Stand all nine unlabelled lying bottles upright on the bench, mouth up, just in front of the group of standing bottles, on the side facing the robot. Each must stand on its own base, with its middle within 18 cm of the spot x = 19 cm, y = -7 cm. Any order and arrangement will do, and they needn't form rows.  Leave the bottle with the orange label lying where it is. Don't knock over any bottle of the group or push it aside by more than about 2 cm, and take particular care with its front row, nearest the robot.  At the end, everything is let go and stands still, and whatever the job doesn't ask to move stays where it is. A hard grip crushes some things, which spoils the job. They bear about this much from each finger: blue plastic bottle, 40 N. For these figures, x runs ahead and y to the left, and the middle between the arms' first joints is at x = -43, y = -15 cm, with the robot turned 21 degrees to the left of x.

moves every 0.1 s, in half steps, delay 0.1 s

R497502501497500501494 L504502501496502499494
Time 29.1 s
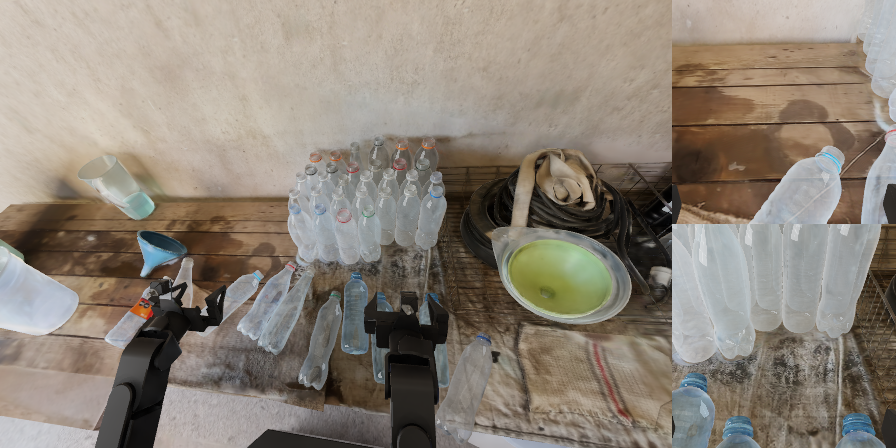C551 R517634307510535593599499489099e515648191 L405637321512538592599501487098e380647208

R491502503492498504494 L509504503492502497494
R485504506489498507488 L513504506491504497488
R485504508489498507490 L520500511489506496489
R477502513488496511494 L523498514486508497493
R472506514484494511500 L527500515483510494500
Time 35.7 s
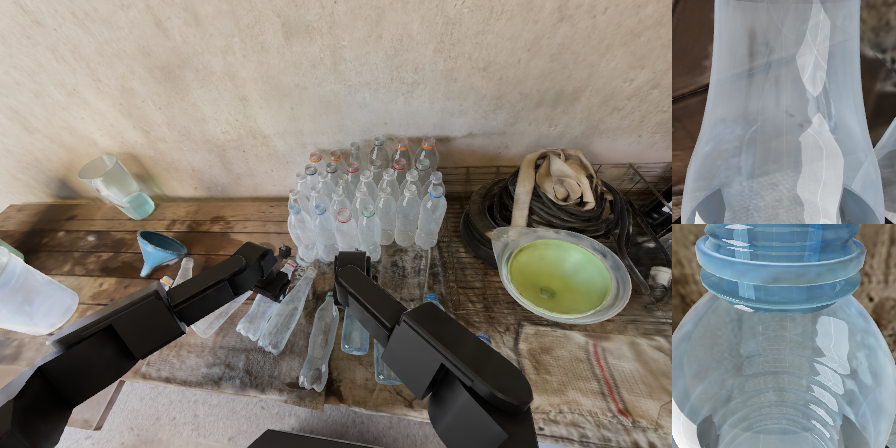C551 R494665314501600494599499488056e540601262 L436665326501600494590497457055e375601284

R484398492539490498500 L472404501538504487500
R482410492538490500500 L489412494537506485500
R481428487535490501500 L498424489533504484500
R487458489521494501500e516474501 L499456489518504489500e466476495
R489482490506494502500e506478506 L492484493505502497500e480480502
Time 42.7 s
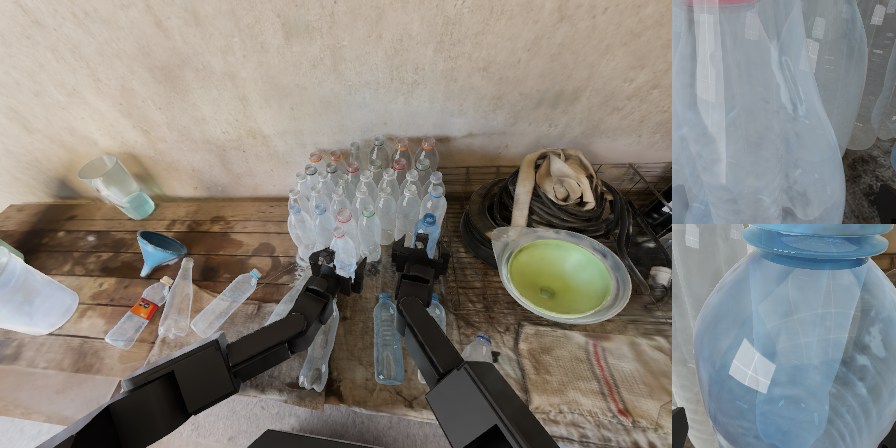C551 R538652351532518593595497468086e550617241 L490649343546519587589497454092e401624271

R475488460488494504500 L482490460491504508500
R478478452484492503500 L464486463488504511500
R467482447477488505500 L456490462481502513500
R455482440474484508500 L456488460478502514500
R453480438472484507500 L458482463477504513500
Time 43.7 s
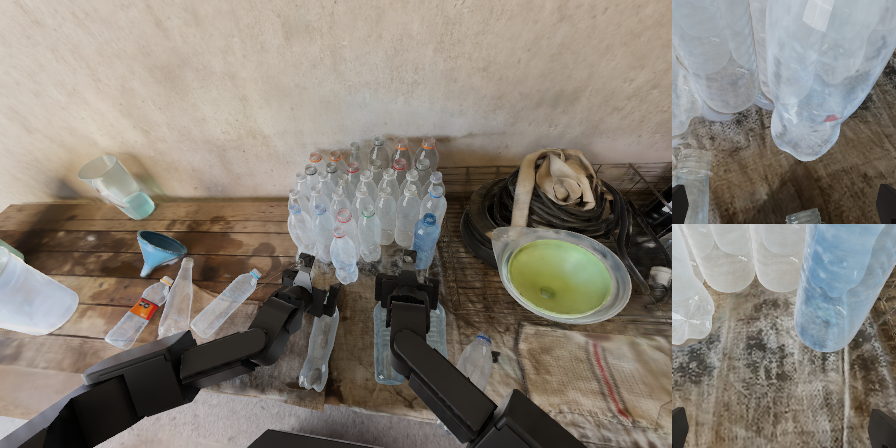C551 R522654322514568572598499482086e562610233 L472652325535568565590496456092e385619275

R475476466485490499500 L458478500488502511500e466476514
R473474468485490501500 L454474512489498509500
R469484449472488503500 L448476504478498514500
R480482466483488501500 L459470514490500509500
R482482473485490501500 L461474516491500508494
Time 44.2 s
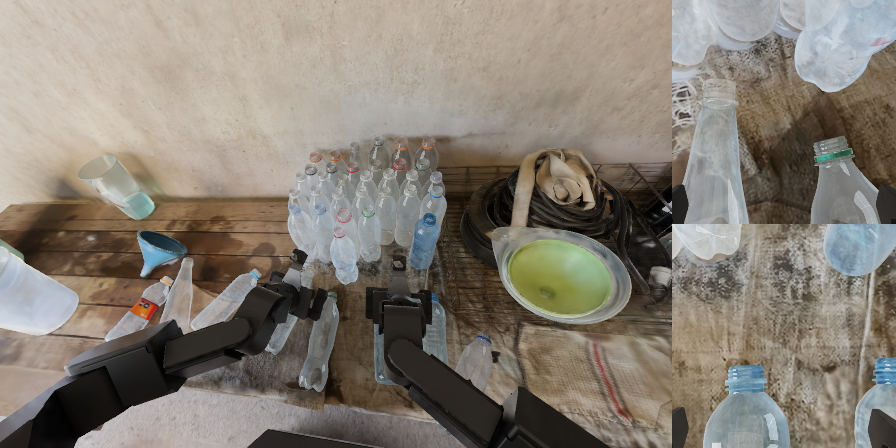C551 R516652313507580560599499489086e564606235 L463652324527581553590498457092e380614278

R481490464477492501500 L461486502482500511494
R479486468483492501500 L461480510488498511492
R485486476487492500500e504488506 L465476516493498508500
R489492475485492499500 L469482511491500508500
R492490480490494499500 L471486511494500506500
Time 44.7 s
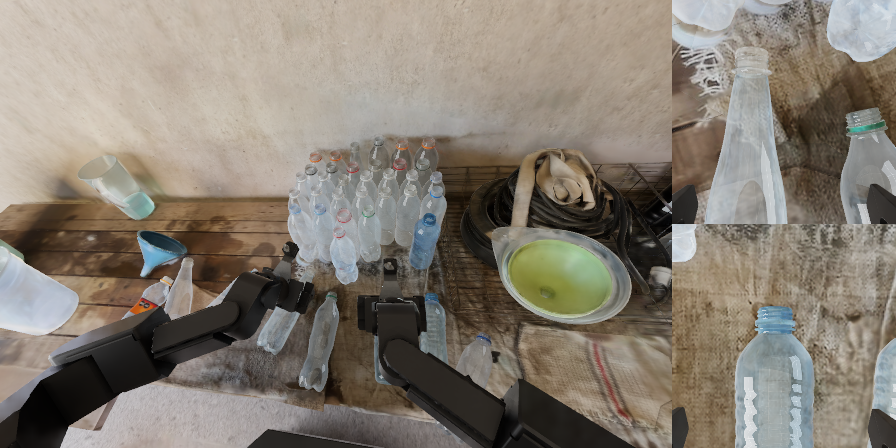C551 R510652305502591542600501495086e565602237 L457652322521591537591496458083e377609281

R494486487492494497500 L471484516497498508500
R495488490496496499500 L474484514498498506500
R498490493496496499500 L478486516498500506500
R496494488492496499500 L472490514496498507500
R494492487492496499500 L469490517497498508500
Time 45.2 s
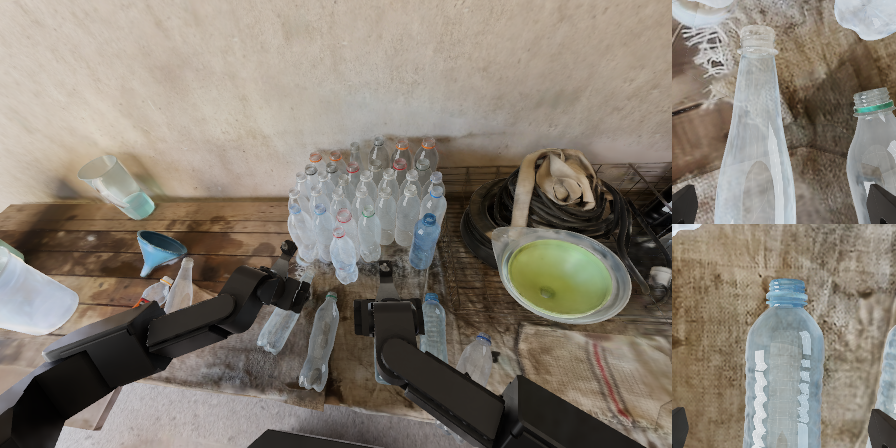C551 R509651302501593536600500497086e565601239 L455651321518593531590496457083e376606282

R493490489494496498500 L471490518498498506500e483462518
R494492492 L475490517e486466516
R499492497 L478486522506498506500
R501494498 L482490517507498504500
R500494500 L484490516505498504500
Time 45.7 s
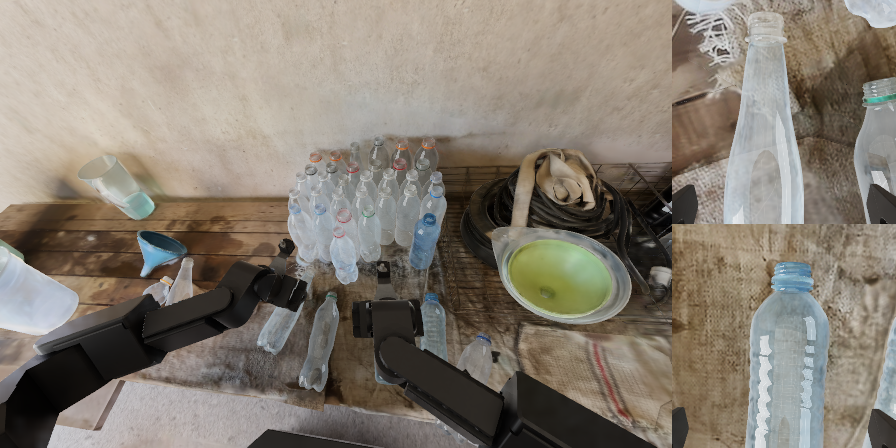C551 R508651301501594534600500498086e565600240 L453651322518594528591496458083e375603284

R500494500 L485492514505498504500
R501494498 L487492513
R498494499 L491494508
L497498503
R504498501
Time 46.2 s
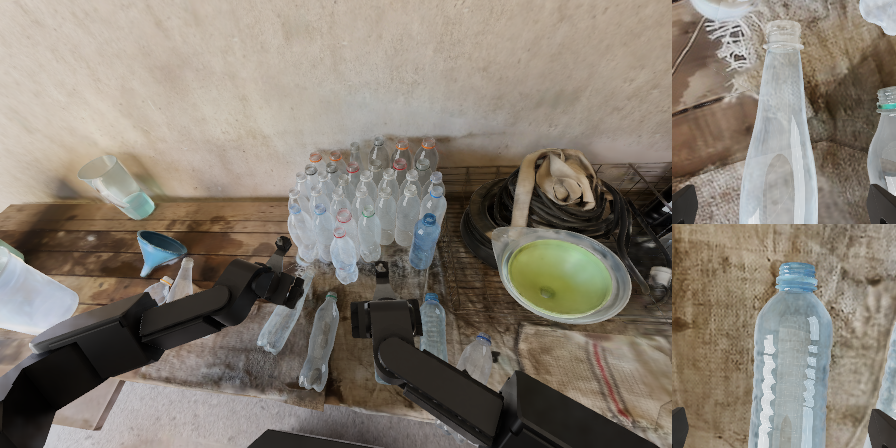C551 R508650301501594534600500499086e565600240 L451650323516594530591498458083e374602284

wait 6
R505514497487502500496 L496514492487502506500
R508528496475506500500 L494528487477504511500
R512550502468510500500 L491548489470502513500
R509566505464510501500 L492562485466500514500
R501574503460506501500e471494543 L498570480465500518500e544486519
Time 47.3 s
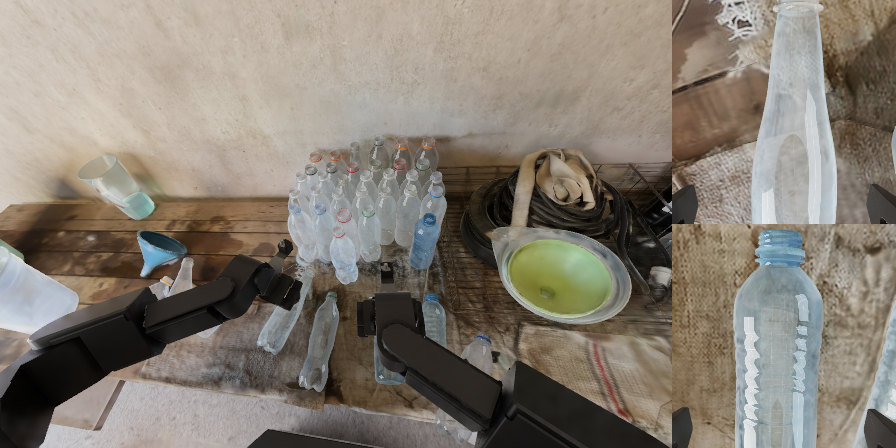C551 R509660298500600509600501495082e562599244 L446660320505600507591498458083e377600286

R503572505461504502500e468488550 L508568475465500518500e556482523
R510556514470504496500 L506552489473502516500
R506552506471506499500 L505546491473498512500
R499542504478502501500 L503540491480498508500
R501532504487502500500e480486529 L509530492488498504500e535484514
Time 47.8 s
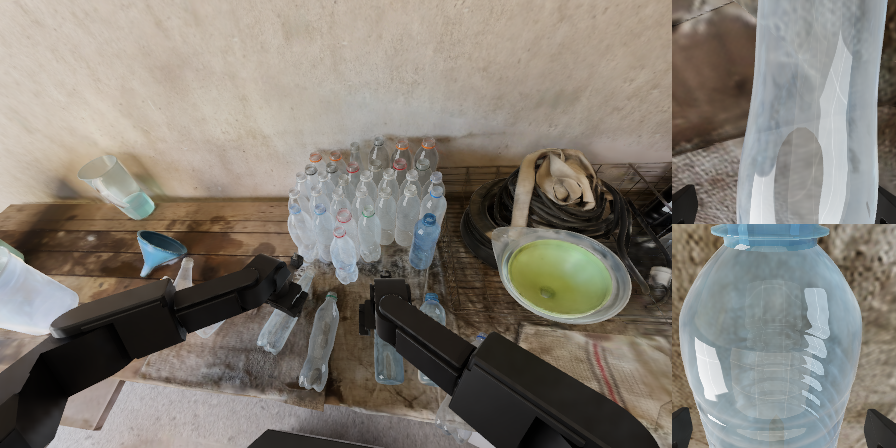C551 R510671298499599486600500495082e557598251 L445671318494599488590500457083e384598289

R499518504492504499500e487478527 L514516490491500501500e527476515
R504506508 L508504501501504504500
R495504509500500500494 L517498499501502498494
R494506504500500500494 L518502491499502497494
R494504504500500500488 L518502491496502499488
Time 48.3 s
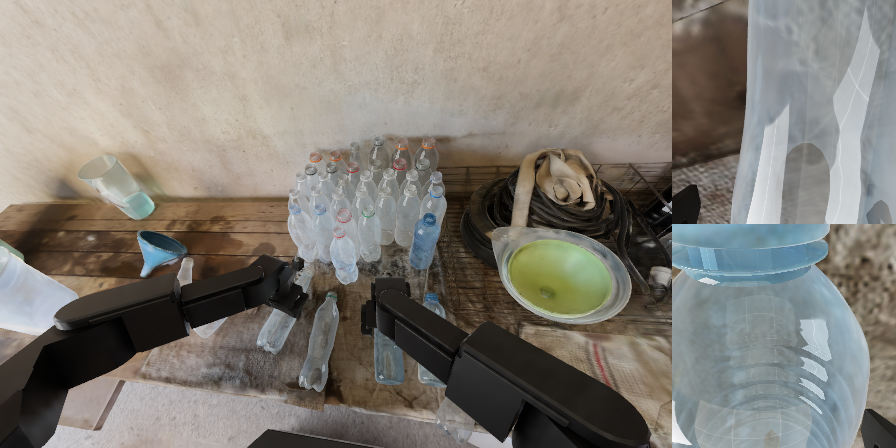C551 R511673298499598482600500494074e556596254 L444673318493599484591500458075e387596290

R493504502500500500488 L518502491496502499488e514496503
R495504503500500500488 L518502491499500497488
R497502501500500500488 L519500494501502498488
R500502500500500500488 L517498493499502497488
R501502498500500500488 L513500494498502499488
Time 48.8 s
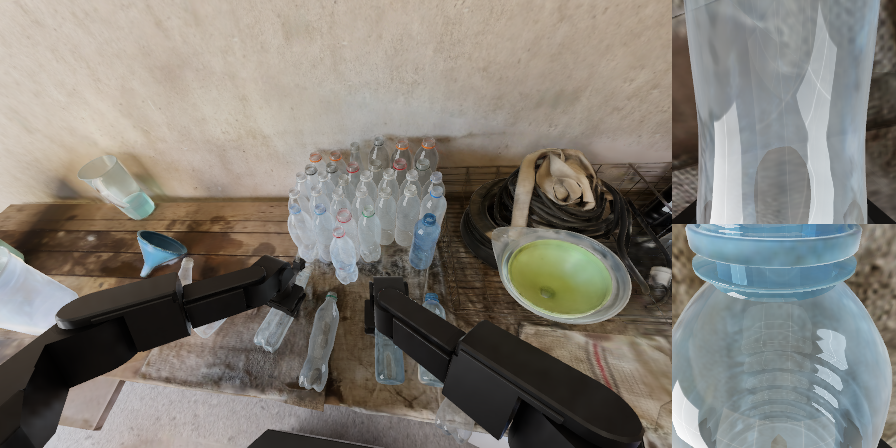C551 R510673299499598482600500494056e555596254 L446674317493598484590499457056e388596291

R500502500500500500488 L505500497498500499488
R500500500500500500488 L500500500500500500488
R500500500500500500494 L497500501500498500494
R500500500500500500494 L497500501500500500494
R500488500502500501494 L497488501503500499494
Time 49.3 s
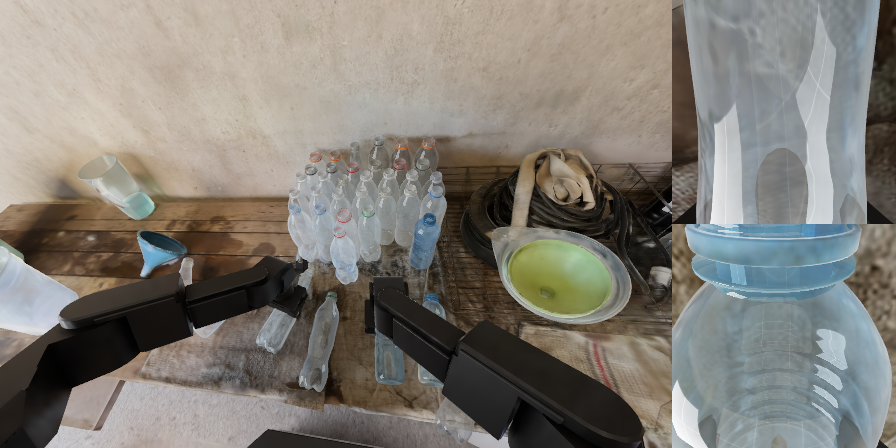C551 R510673299499598482600500494055e556595254 L447673317494598483590499457055e388595291

R500476500504500499504 L496476501503498499504
R501450496515500499500e527462496 L499450497513502492500
R499426497528498499500e540450488 L497430497525502487500e446458509
R503406491534496499500 L487414494533504484500e429452505
R494406485538494500500 L486404491535506484500
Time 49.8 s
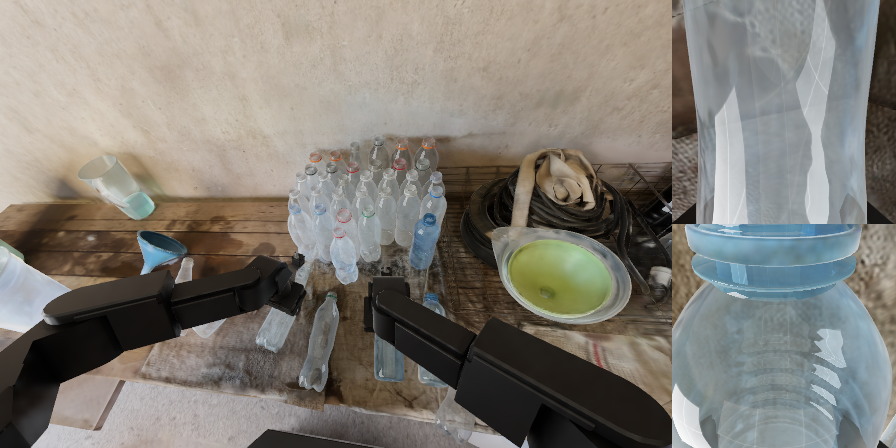C551 R511660299502600501600498491055e560590252 L447660317501600502591500459055e382590291

R487414483535492501500 L496418482531506483500
R487420487535494503500 L501430477527506482500
R494448494520496503500 L502456488516504489500
R496476494506496502500 L496478492506504494500
R500490500 L495492503
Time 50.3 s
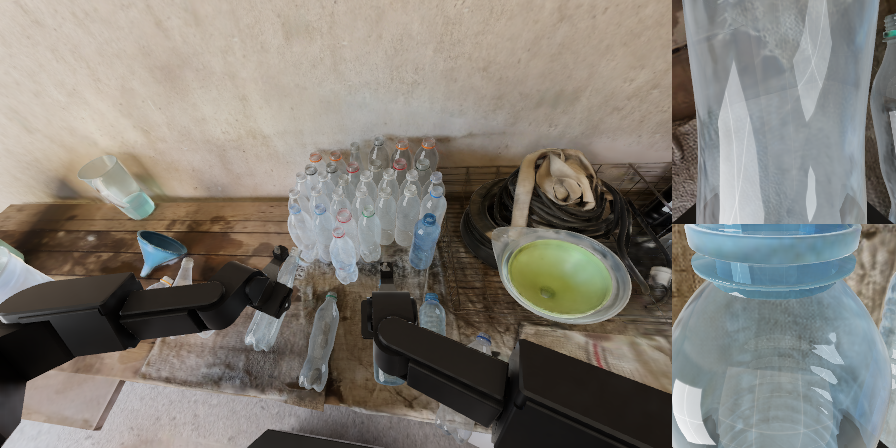C551 R509650297501598519600500494055e566586248 L447649314510598516590499456055e373586291

R503490503 L492494504
R503490503 L491494503
R503490503 L491494503
R504494501 L493496502
R503496499
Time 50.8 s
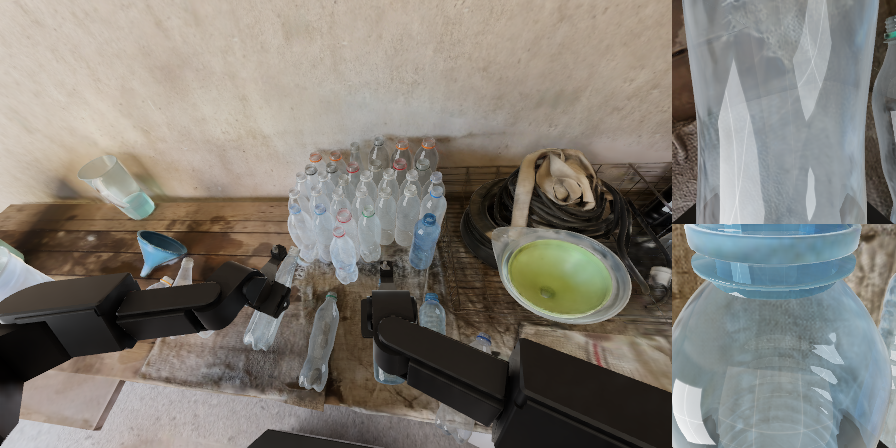C551 R509649297501598519600500494055e566586248 L446649315510598518590499456055e372586291

R503498499
hold
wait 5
R501496509508500501500 L504498506505498497500
R502494518515498499500 L506494513513498494500
R502496524522496499500 L512492515518498491500
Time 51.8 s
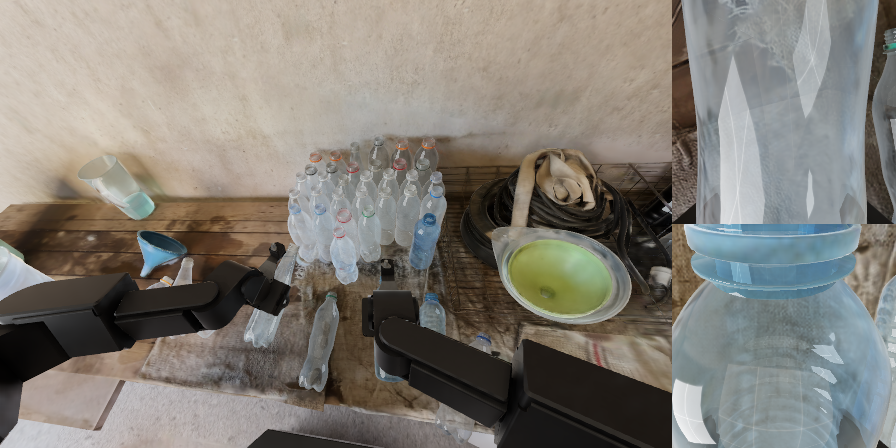C551 R510646301502596529600499495055e567586247 L448646318513596526590499457055e372587290

R499496529525496500500 L513498513520496490500
R500500532527496501500 L517504512523496487500
R502500537530494499500 L522502516526498486500
R505500542532494498500 L523500518528498486500
R507502547534496499500 L526498522530496485500
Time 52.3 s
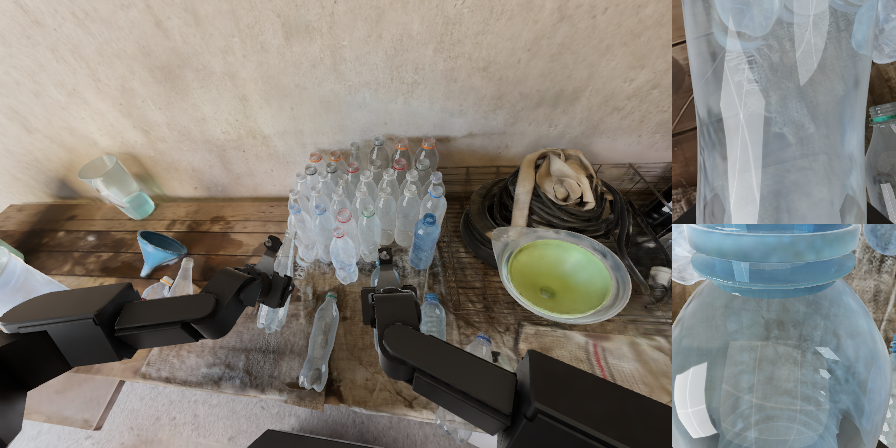C551 R509643311500584555600499501055e567589244 L451643325522584550592500460055e371592288

R511508550534498501500 L533500522530496485500
R516510554534498501500 L532506524530496485500
R516512554532498500500 L540508524530498485500e525560477
R513514555532498500500 L537512527528496486500
R512518557534498501500e484546486 L533518528526494486500
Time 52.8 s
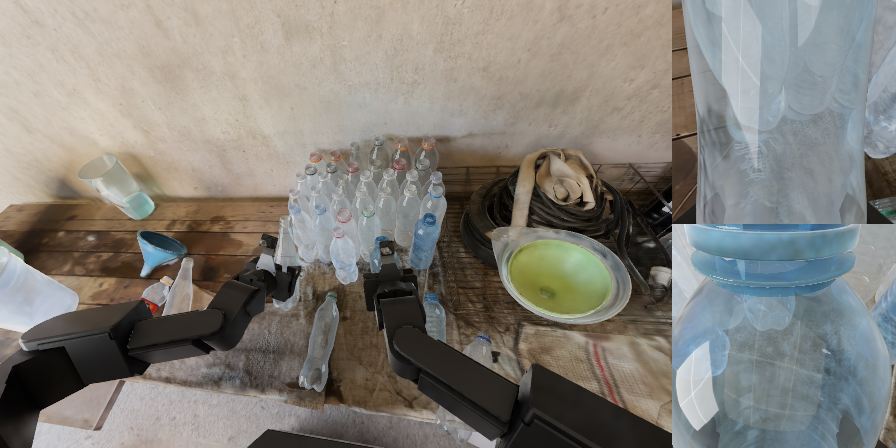C551 R511640326495559581600499507055e567596240 L456640334530558575593499464055e373603283

R507522555533498503500e478550490 L532516532530494487500
R504528550528500503500 L530520531529494489500
R509528549529498501500 L529528527527494490500
R509528547527498503500 L525532525522494491500
R512536540522500503500 L524534523520496492500
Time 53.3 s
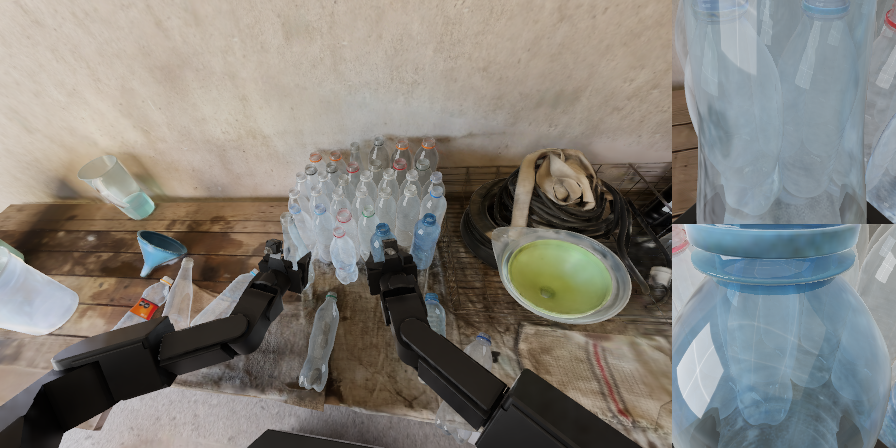C551 R512640340489526596599498512055e563604239 L462639344532525591594499467055e379614277

R509540530516500501500 L519534519516496495500
R506542525512502502500 L515538513511494498500
R504542512 L513542504
R503544503 L513542498
R499534497 L510532495
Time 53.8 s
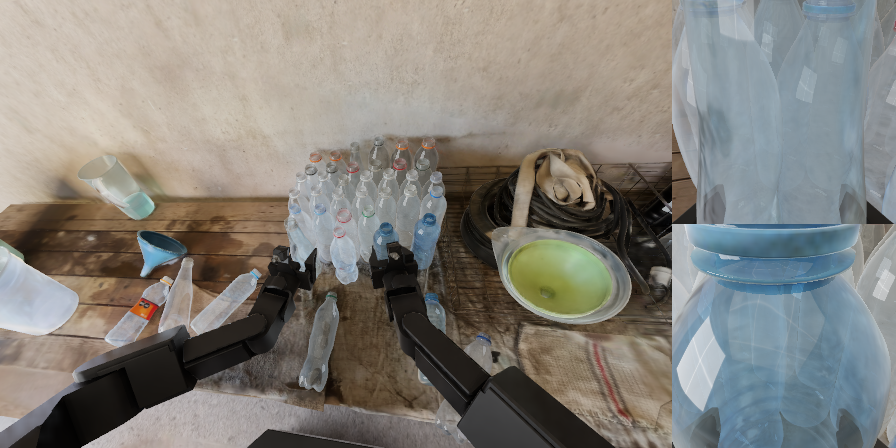C551 R513645344489516598599498512055e559608240 L463644347531516594595500469055e383619274

R496530499 L511530493e513518485
R492530499 L513530492e514520484
R492530497 L514530490
R495530496 L513528492
R492528497 L515522494
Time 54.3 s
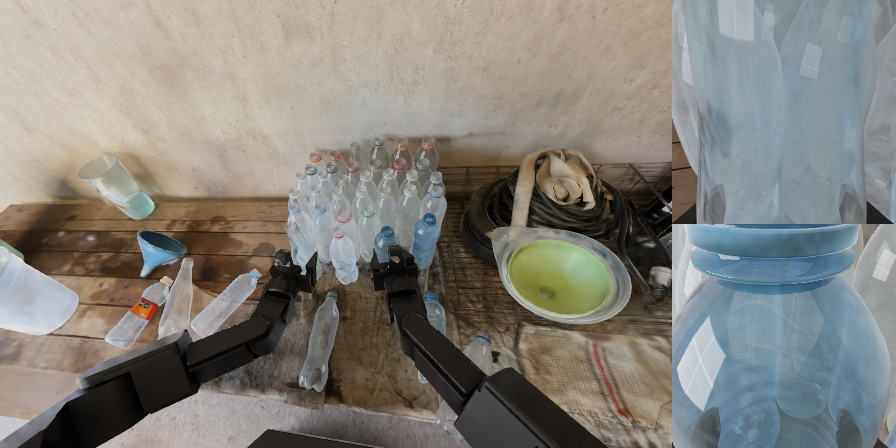C551 R514648345489516598599498512055e558609240 L462647347530516594595500469055e384621272

R492526497 L515522494
R491524497 L516522491
R491522495496500499534 L514518490496502499528
R491520497496500499534 L514516490496502499528
R491518497497498501523 L511518491494500498518
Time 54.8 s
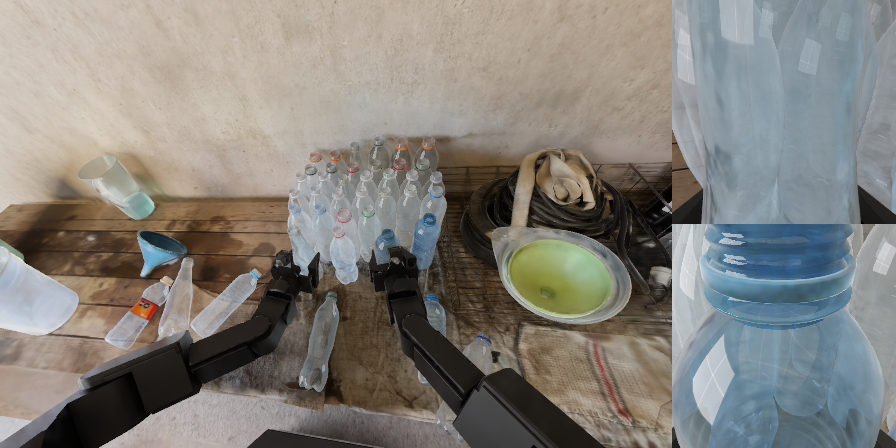C551 R514649345489516598599497512085e557610240 L463648347531516594595500469080e385622272

R491518497497500501505e491514495 L511518491
R495520496e491514495 L511514493
R493514496 L508508496
R500504500 L503504499
hold
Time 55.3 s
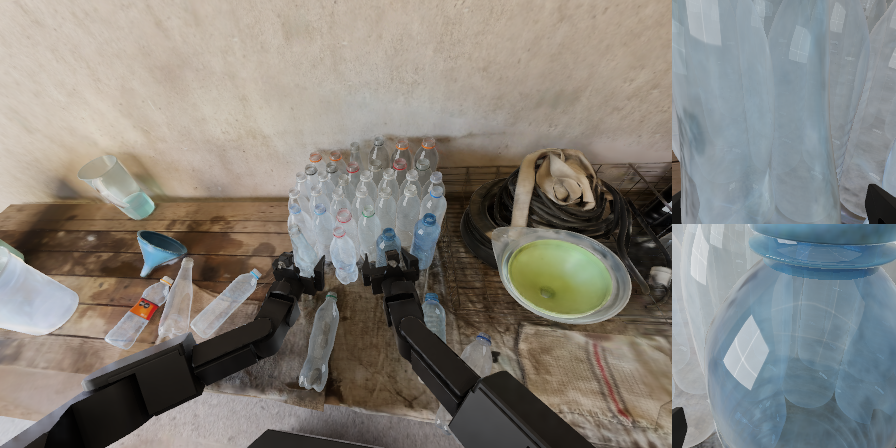C551 R513651344489517598599497512088e557611239 L464650347531517594595499469081e386622271

hold
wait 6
R499500489 L497498491
R501500479 L494498479
R505498461492500497500 L485494463492504504500
R506490451485502495500 L479486455487508506500
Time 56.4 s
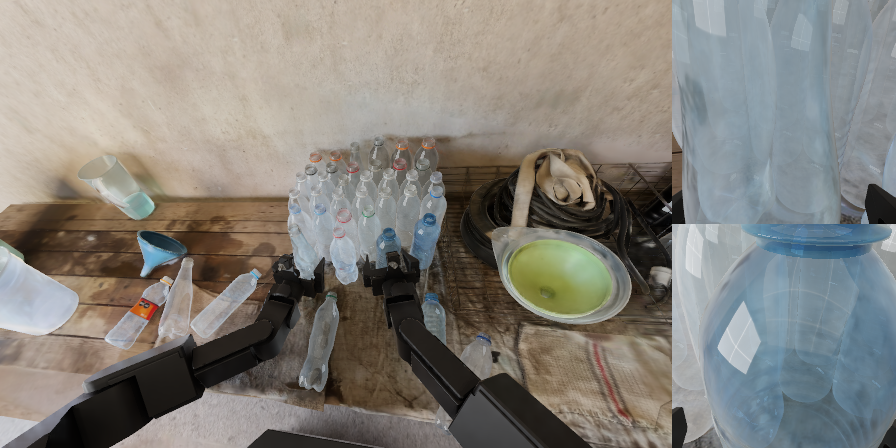C551 R514652340492523597600498509088e559610237 L464652341531524592595497469081e381622271

R512480445479504493500 L460474455485514508500
R503480440475504492500 L443474462480514510500
R495480435473504493500 L433468467477516511500
R495478435471504492500 L434458476477516513500
R498478436471504492500 L429452486478516514500
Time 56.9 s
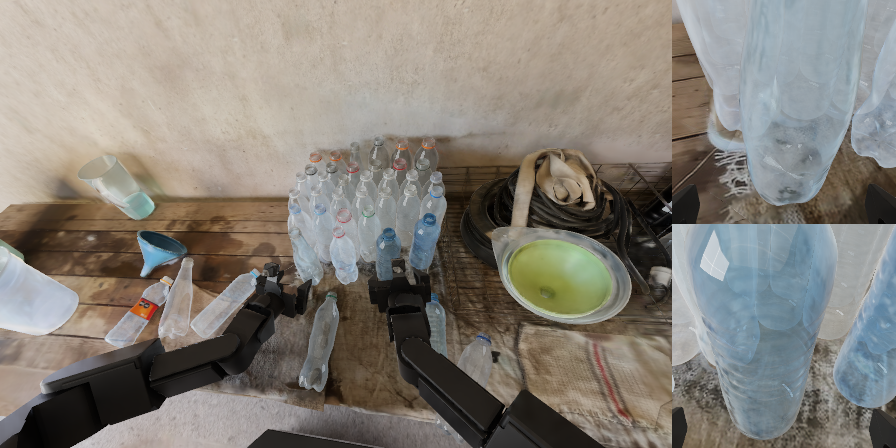C551 R518653326503548588600493501088e564606234 L452653331536549579591498460081e368616271

R504474444473506493500 L425460490479516512500e411436502
R501476466485502495500 L442468497490510509500e436458495
R499482466485502495500e511484499 L438472502489508509500
R509492454475508494500e509480503 L433476499481514513500
R506490464482504496500 L430464512492508512500
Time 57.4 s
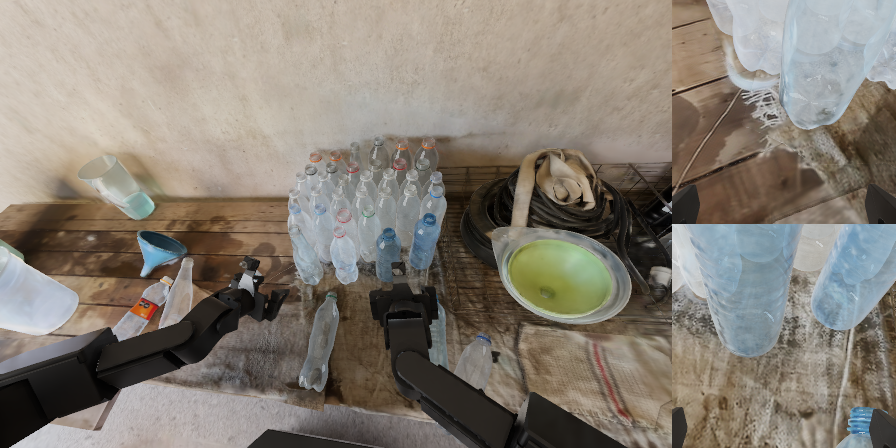C551 R520651314512569572599488495088e567601235 L437651326540570560585497447081e351603271

R508488469483504494500 L420470519491504514500
R515492461475510494500 L431482504482512515500
R508490471483506494500 L437476512492508512500
R508490475483506494496 L420478524490506516500
R511498468476510496500 L427492511483512518500
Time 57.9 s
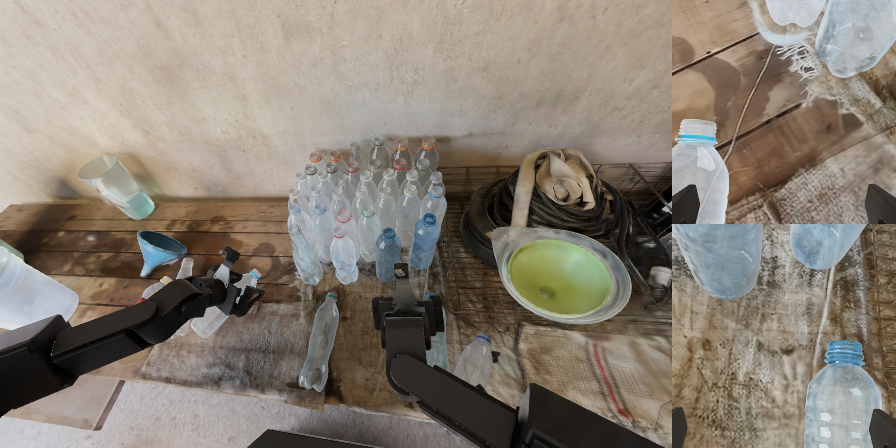C551 R523651306521582553598482488085e568596238 L426650324538582542578495438081e342593270

R508494477482506496500 L428488524492504516500e471462492
R504494482486504497500 L430488527492500516500e477468492
R506498483484506497500 L445490519491504514500
R505498485486506497500 L448486523494502511500
R505496491491506497500 L447484524496500511500
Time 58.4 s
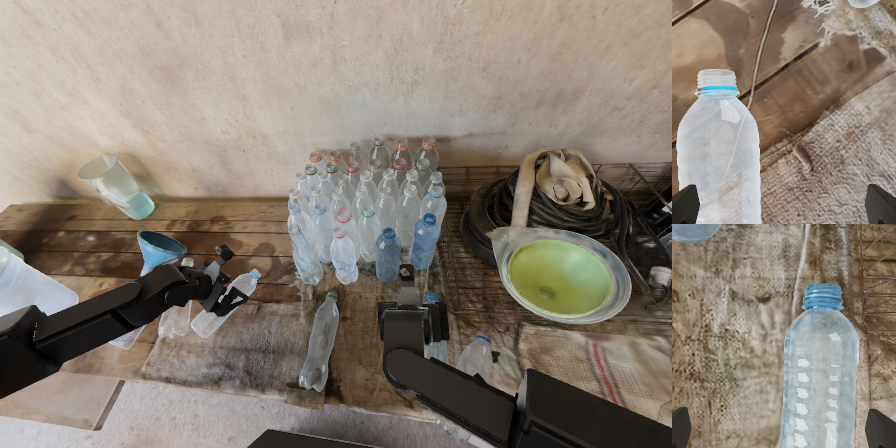C551 R525651301526588540596479484084e568592242 L417651326532589531574496433081e339588270

R500498494492502497500 L456488519497500509500
R497500495492502497500 L465490516499500508500
R504500495492504497500 L465490516499500508500
R503502497492504497500 L461490514497500508500
R504502495492504497500 L459490516497500509500
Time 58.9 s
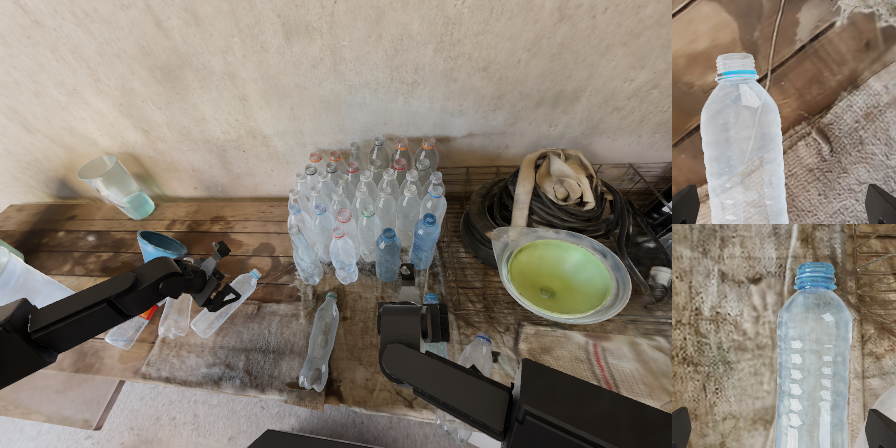C551 R526651299528591532595477482084e567590245 L412651326529593524571496430081e338585271

R504502495492504497500 L459490516499500510500
L468488514502498507500
L474488514503496505500
L477488511
L479486512
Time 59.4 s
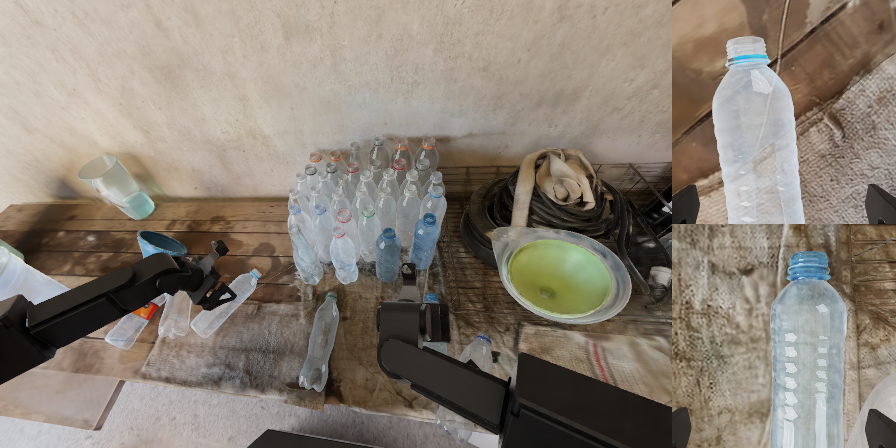C551 R526651299529591529595475481084e566589246 L410651327526594522571497430081e338583271

L482486511
L481486513
L484490509
L491496503
L496500501
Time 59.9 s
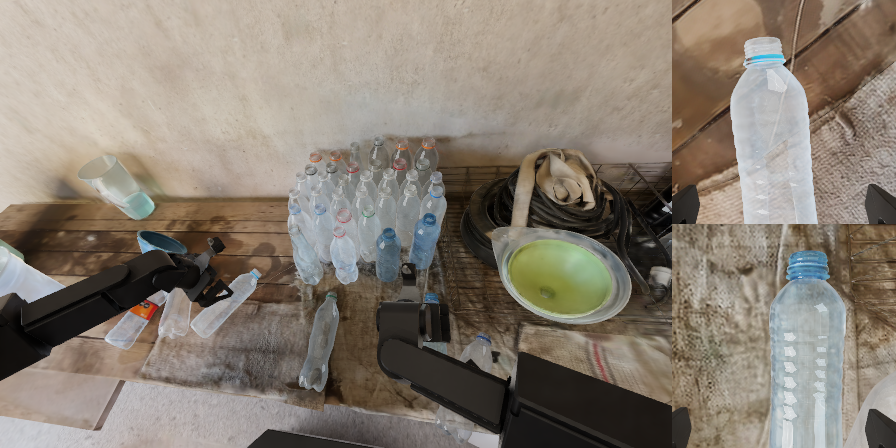C551 R526651299530591529595475481084e566588247 L408650328525594524572499430081e337582271

hold
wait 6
R507512498486504497494
R514524496475508494494
R520526504477508492489
R520526503481506494492e483478530
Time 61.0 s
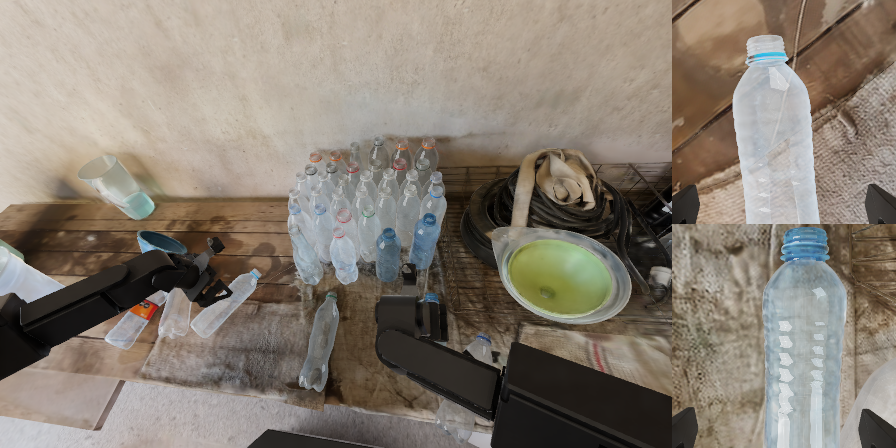C551 R527655298532593515594471481074e564587250 L408650328525594524572499430081e337582271

R523528499482508492500e483476530
R524522504484506490500
R520526504484506492500
R520530496479508493500e478486528
R520528498481508494500e474482533
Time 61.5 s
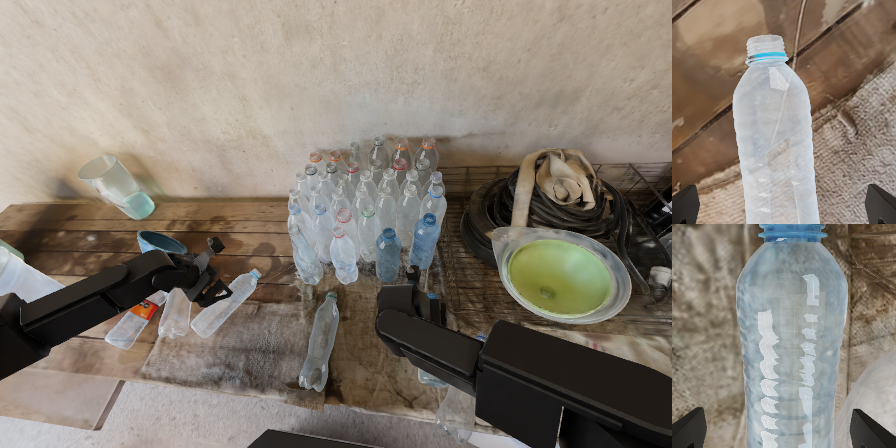C551 R531663296537593493591462481069e558584257 L408650328525594524572499430081e337582271

R523520508484506490500
R523530499480510491500
R527538496476512490500
R522532499481510494500e464494530
R519524500489506494500e472488526
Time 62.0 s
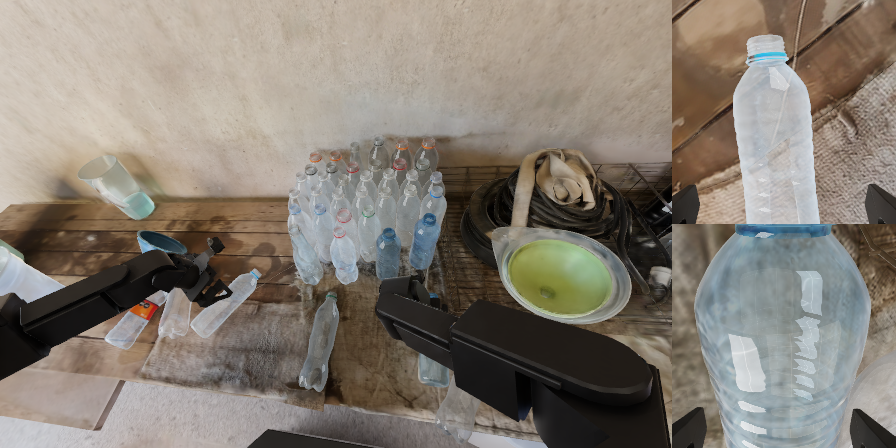C551 R534670295539588474588456482069e553583263 L408650328525594524572499430081e337582271

R518506508496500492500
R509502505
R504504499500500500494
R503502499500500500494e496492505
R501502496500500500488e496492505
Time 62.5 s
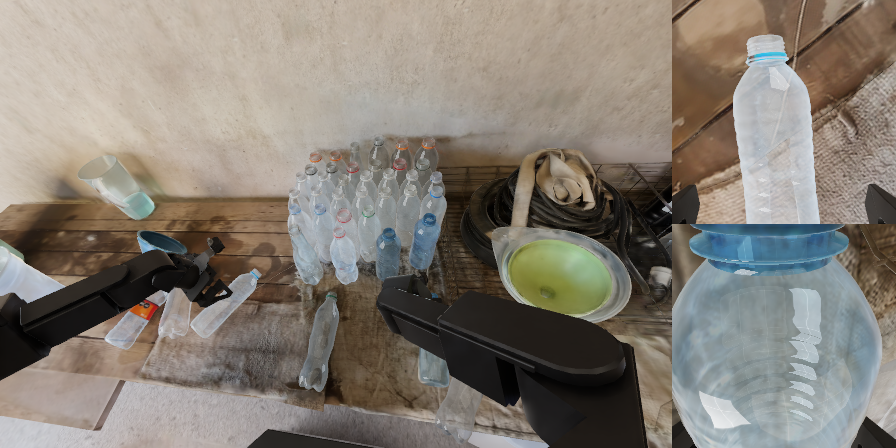C551 R536671296541587473587454482063e549581266 L408650328525594524572499430081e337582271

R504498501501498498488
R499500502500498500488
R500500500500498500488
R498502499500500500488
R498502499500500500494
